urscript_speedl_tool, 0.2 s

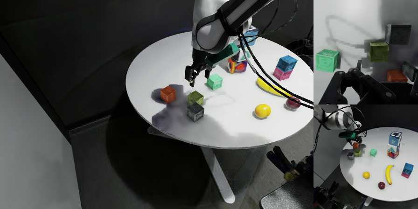R 137 520 623, 0 100 0, -82 -1 -57, 83. Camera 657, -6 72 69, 100 9 0

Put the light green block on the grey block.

speedl(in_tool([0.004, 0.015, 0.058, 0.00, 0.00, -0.02]), a=5)
rq_move(14)
